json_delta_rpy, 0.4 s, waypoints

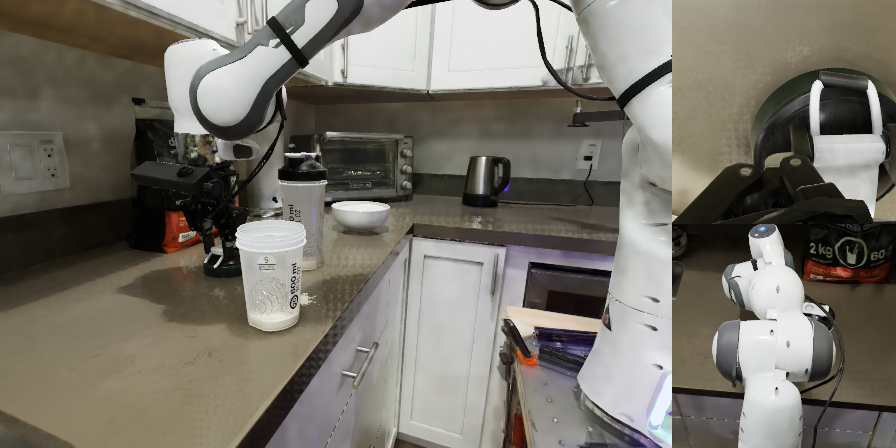R 665 21 45, 5 -15 -99, 100 -7 6, 42. Camera 238 526 245, 35 -91 -23, -93 -36 1

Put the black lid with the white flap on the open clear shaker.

{"arm": {"position": {"x": -14.8, "y": 9.1, "z": 29.7}, "rotation": {"roll": 0.1, "pitch": 0.3, "yaw": -0.3}, "grip": 0.03}}
